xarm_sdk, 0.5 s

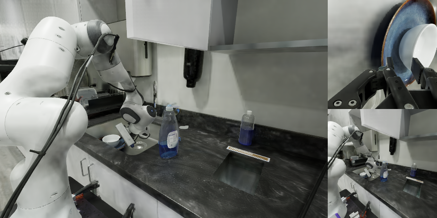R 517 292 78, 1 71 -70, 1 70 71, 34. Camera -118 -450 558, 80 53 -27, 56 -83 1
arm.set_servo_cartesian([517.5, 292.3, 78.2, 134.7, -0.2, 179.0])
arm.set_gripper_position(328)

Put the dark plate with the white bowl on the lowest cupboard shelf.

arm.set_servo_cartesian([519.0, 293.0, 54.8, 134.8, -0.2, 178.9])
arm.set_gripper_position(327)
